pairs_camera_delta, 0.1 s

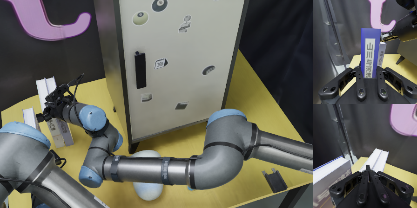R -399 5 1349, -68 -14 72, 63 -60 49, 0. L -412 159 1277, -33 -57 75, 94 -27 21, 37. Camera 1307, 0 -63 -77

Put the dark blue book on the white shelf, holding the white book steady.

R: position x=+1 y=-1 z=-3 rotation rx=-0.1 ry=+0.2 rz=-0.2 | L: position x=+2 y=+1 z=-10 rotation rx=+0.2 ry=-0.4 rz=+0.3 grip=-37
